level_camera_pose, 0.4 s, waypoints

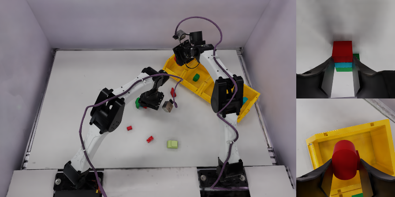R 183 853 748, -37 71 60, 80 -8 59, 42. L -9 922 518, 0 100 1, -41 1 -91, 31. Camera 952, 1 86 51, 100 -1 0
R546713437463571560580492559042 L498730379500600501459501409031

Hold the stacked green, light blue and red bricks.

R543720437462571559580493560057 L497728379499600499464499407000
